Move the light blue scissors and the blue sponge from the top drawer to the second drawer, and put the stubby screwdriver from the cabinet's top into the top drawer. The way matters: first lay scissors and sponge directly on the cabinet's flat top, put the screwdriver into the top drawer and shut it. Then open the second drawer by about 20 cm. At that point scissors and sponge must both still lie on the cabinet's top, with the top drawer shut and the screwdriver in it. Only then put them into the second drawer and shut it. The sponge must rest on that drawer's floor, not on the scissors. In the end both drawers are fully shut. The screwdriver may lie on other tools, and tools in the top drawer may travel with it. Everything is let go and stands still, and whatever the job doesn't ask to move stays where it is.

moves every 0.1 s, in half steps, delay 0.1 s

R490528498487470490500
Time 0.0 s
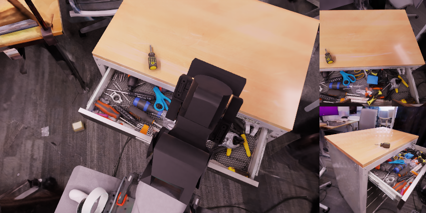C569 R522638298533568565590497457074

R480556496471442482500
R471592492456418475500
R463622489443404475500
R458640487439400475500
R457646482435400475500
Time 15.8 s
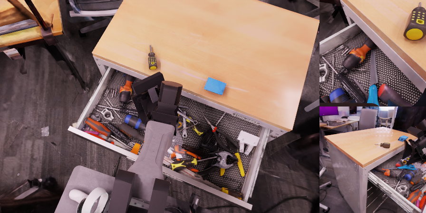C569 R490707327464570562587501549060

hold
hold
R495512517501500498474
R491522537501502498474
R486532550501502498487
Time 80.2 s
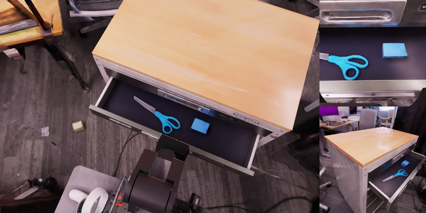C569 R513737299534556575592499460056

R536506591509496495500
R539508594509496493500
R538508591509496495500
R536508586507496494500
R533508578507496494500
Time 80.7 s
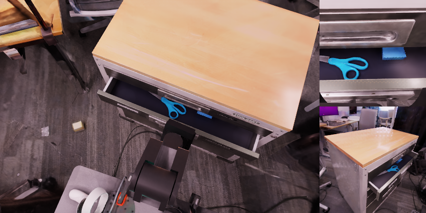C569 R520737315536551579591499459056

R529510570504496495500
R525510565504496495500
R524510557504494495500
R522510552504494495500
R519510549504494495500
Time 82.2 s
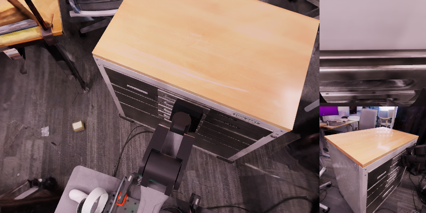C569 R527738333537545581591499460056

R497498497503496497500
R484494465
R469500422492496503500
R456504391480494507500
R468456394475494509500
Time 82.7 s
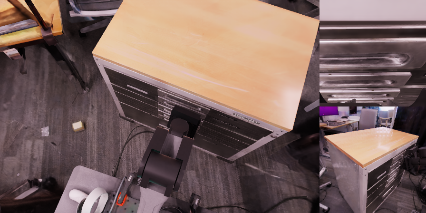C569 R524740324536550579592498460056

R480420401471494512500
R500402433482496508500
R509412456490496503500
R497476464485494505500
R486526462477492508500
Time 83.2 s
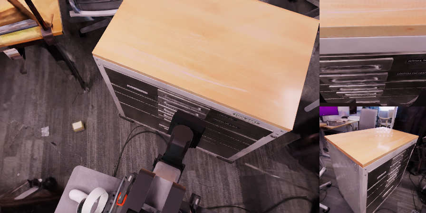C569 R525715313537549579591499458056

R481546466477492508500
R485540472481492505500
R489532480486492503500
R490528483488492504500
R492524484488494504500
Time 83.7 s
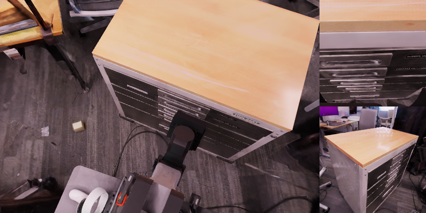C569 R524719311535555576591499460056

R495520487490496503500
R495514491495498502500
R497508497
R500506500
R502504501
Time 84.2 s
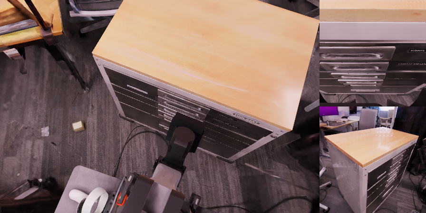C569 R523721309532558575592498462056

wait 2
R503496503
R502496505
R502496505
R502496505
R502496505
R502494505
R502494505
R502494505
R502494505
R502494505
R502494505
R502494505
R500494504
R501496503
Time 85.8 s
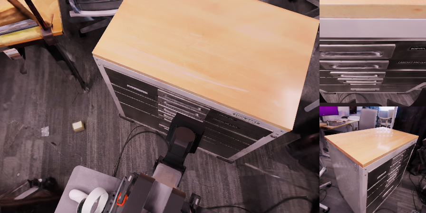C569 R523722309532559574592499461056

R501496503
hold
hold
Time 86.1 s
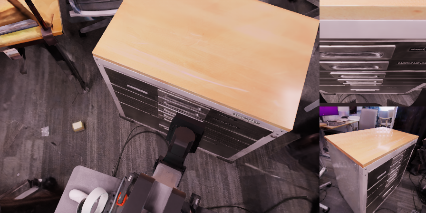C569 R523721309532558575592498461056

done
